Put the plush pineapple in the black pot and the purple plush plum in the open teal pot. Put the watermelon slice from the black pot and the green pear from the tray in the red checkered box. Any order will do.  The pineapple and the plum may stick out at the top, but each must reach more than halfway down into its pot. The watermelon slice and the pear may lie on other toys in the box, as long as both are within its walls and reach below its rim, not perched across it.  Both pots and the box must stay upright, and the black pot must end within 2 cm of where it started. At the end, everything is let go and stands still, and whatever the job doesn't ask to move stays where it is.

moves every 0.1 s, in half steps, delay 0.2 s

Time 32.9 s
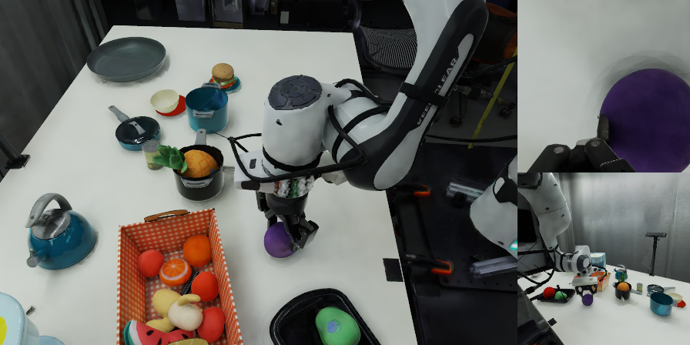C547 R513659353500600500567500425061e590510377

R495374519
R473366570506496502490
R454376614510496503490
R444404647509496502490
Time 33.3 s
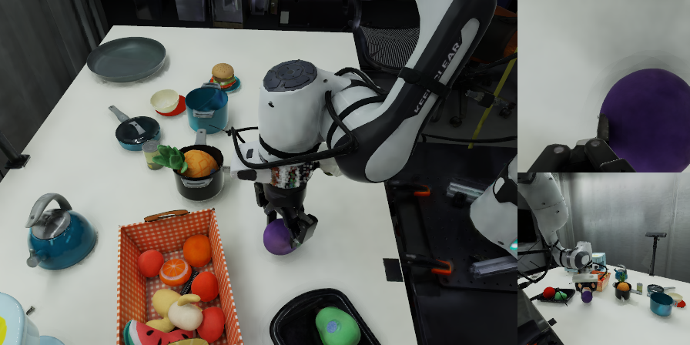C547 R512652353501600496565496424061e594508377

R437428659506496499490
R430442661
R426448658
R418452654
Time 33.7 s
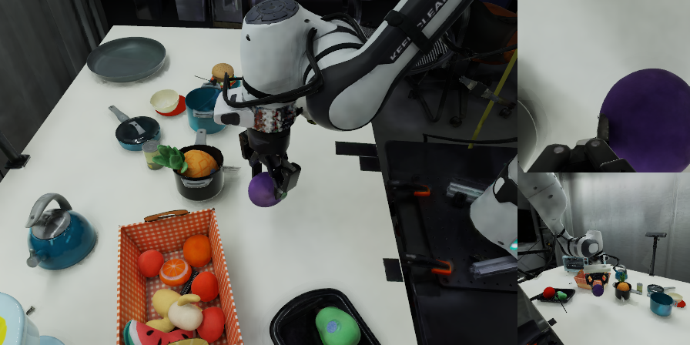C547 R504639373500600500566500425061e600505377

R416454653
R414454656
R412454655
R411452656
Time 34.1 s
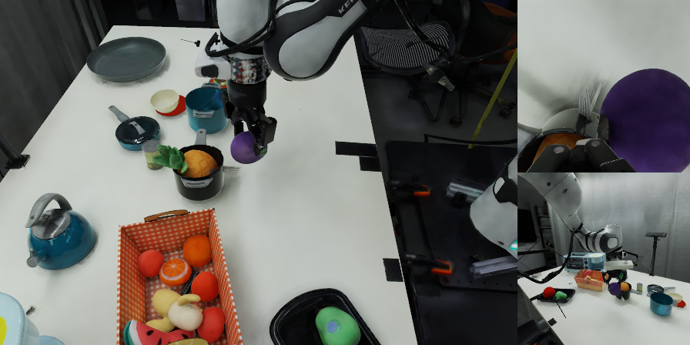C547 R494634397500600499565499424061e596508385

R410452658
R410452658
R407452658
R412454649
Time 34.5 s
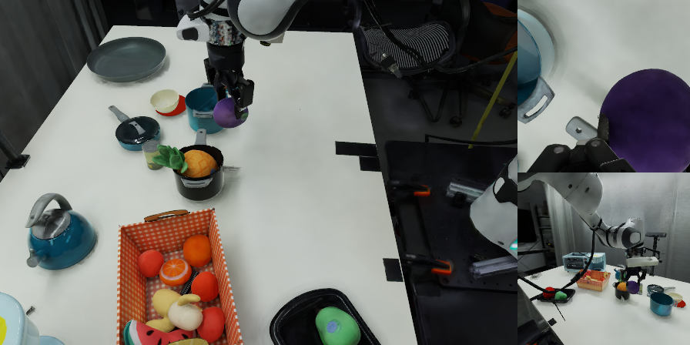C547 R483629421500600499565499424061e589515395

R415454639
R431460606
R443466577
R456468550
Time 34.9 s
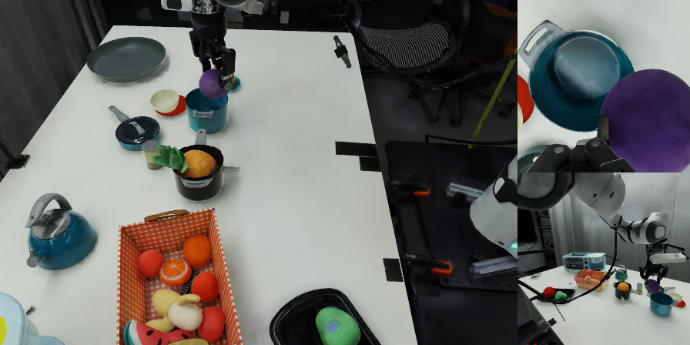C547 R473625442500600499566499424061e582526403

R462468536504496501490
R472468524506496499490
R479468514506496499490
R487468507507496498490
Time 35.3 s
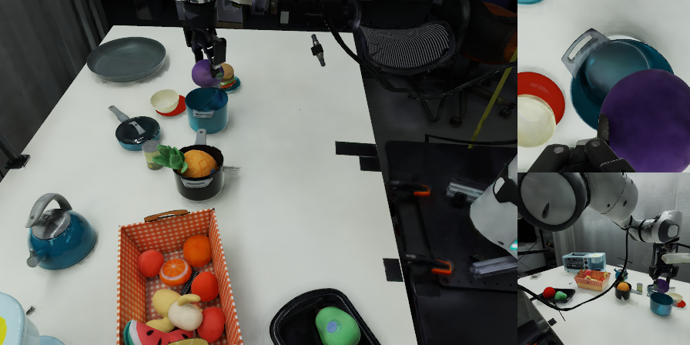C547 R468625450500600497565498424061e577533408

R489468504507494498490
R492468504507494498490
R494468505507496498490
R495472504506496499490
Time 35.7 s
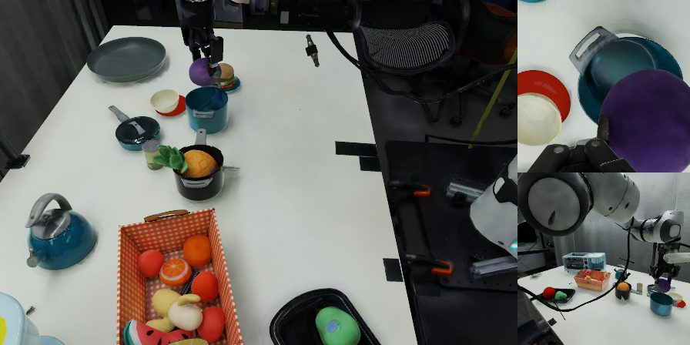C547 R467624451500600497565498424061e576535408

R498482503
R502490501
R504496501
R506498499
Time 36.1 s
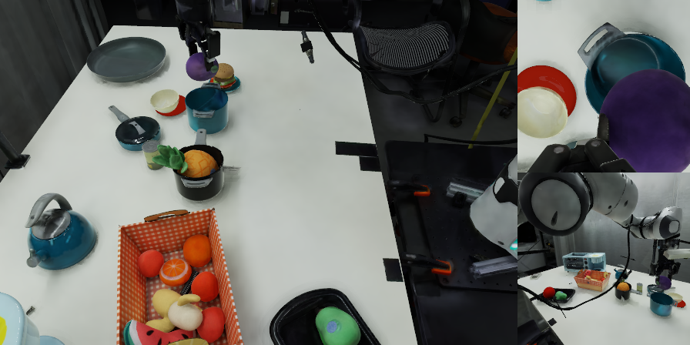C547 R465621452500600500567500426061e575535407

R506500499
R504498498
R504498498
R504498498
R504500498
R505500496
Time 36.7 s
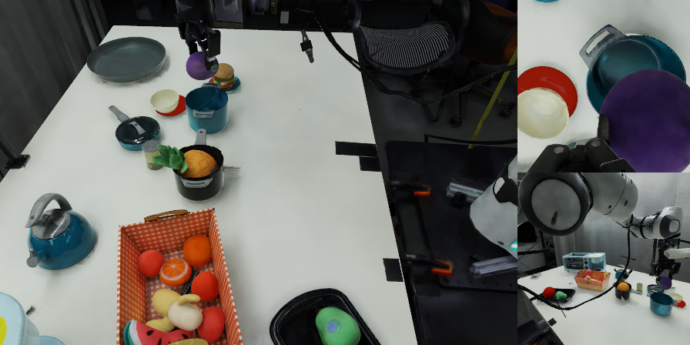C547 R465621452500600500567500426061e575535407

R505502496
R504502498
hold
hold
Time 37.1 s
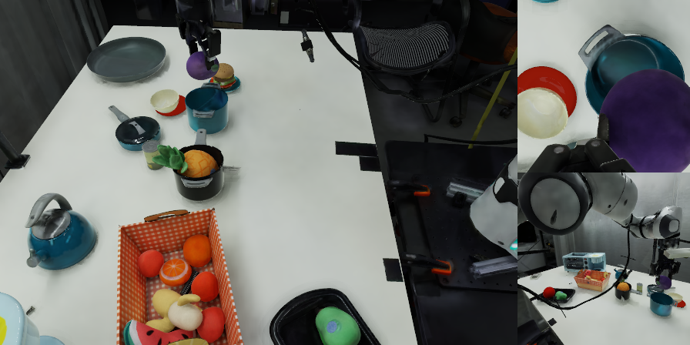C547 R466621452500600500567500426061e575535407

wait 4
R497520500
R496540499
R493574499
R488600499
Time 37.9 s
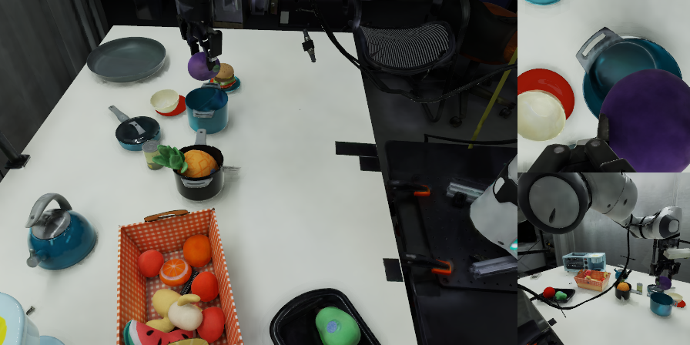C547 R467621452501600500567499426061e576535407

R487604500
R486598502
R485582503
R483572502
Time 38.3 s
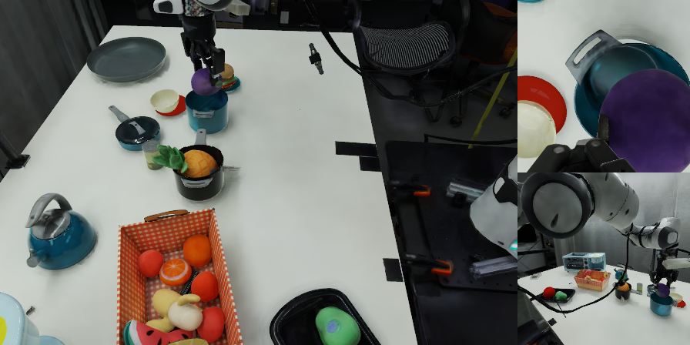C547 R467633451501600499568499426061e575537408

R483566502
R483566502
R483564502
R483562502
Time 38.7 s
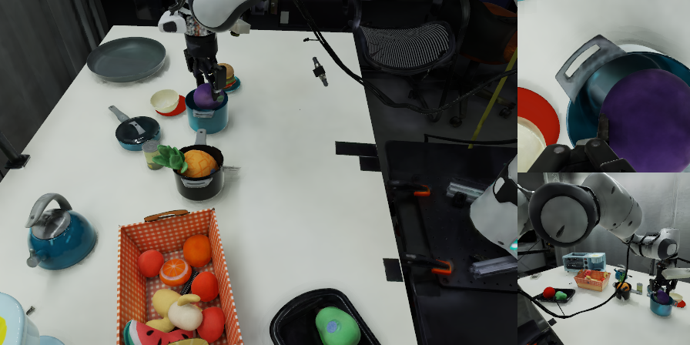C547 R467643451501600499568498426061e573541410

R482544501
R483530499
R482516501
R483510502
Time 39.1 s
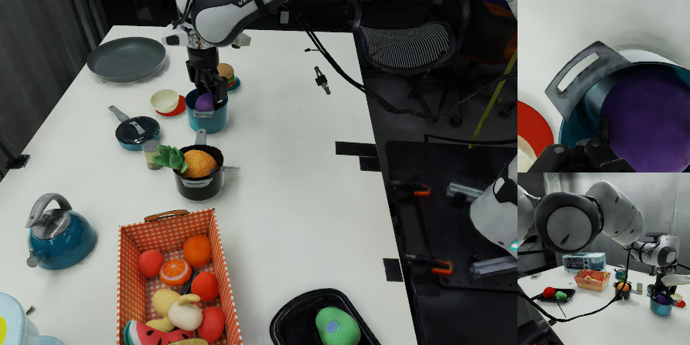C547 R468651451501600498568498427061e572544410

R483508502504504501514
R483508502504504501509
R484508501502504501509
R486508502
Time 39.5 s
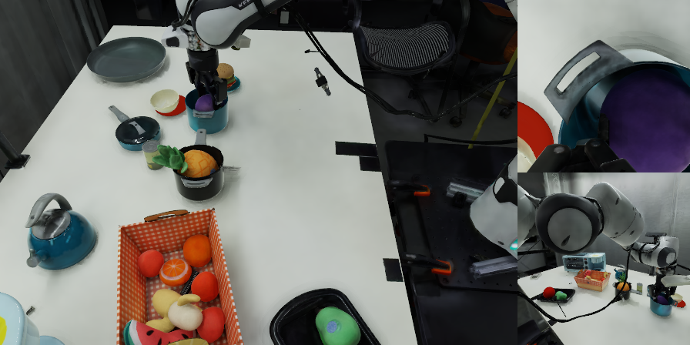C547 R467651451501600499568499427064e572544410

R489506504
R494504505
R498502503
hold
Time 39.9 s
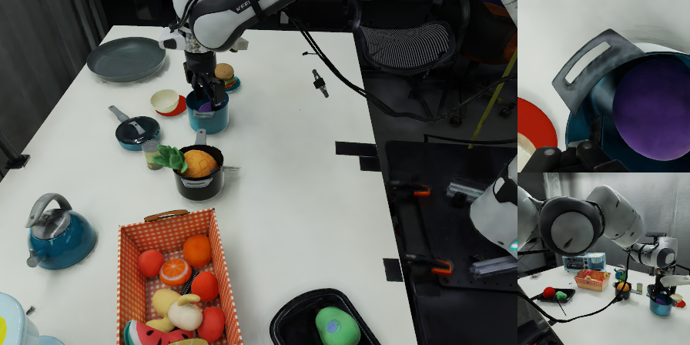C547 R465652451500600500567500426070e571545410

hold
hold
hold
hold
